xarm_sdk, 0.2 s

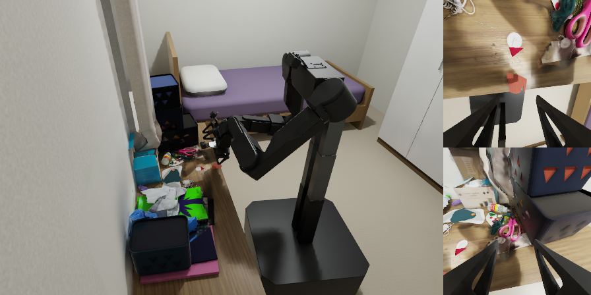R 444 -227 99, 92 1 -38, 1 -100 -1, 60. L 390 -64 58, 19 -17 -97, 9 -98 19, 63. Camera 496 1074 904, -9 -82 -56, -99 11 0
right.set_servo_cartesian([444.2, -226.6, 99.3, -179.2, -67.6, -0.4])
right.set_gripper_position(511)
left.set_servo_cartesian([389.8, -63.5, 58.4, 169.0, -9.8, 7.1])
left.set_gripper_position(535)

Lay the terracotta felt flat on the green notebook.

right.set_gripper_position(516)
left.set_servo_cartesian([399.1, -69.4, 43.7, 177.0, -4.7, 6.1])
left.set_gripper_position(545)
